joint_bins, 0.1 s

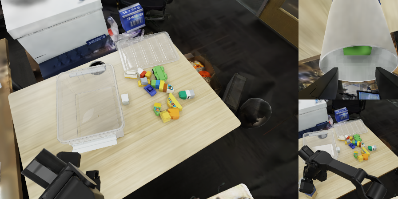R joints 35 81 68 -48 -20 148, 248 246 194, 17 54 -82, -95 30 0, 35. Camera 152 5 749, 44 -17 -88, -37 -93 0

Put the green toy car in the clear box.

128 128 135 122 128 128 104
